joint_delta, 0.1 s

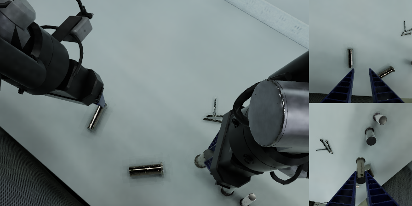R joints -58 -58 56 -91 -85 71 18, 380 -167 109, -1 22 -98, -92 -38 -8, 20. L joints -82 53 -95 -122 48 59 -34, 333 64 104, 33 -17 -93, 30 -91 27, 34. Camera 177 -207 717, 33 27 -91, 63 -78 0

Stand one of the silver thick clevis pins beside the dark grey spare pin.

R481511523499542523607488 L482473492528545527521499
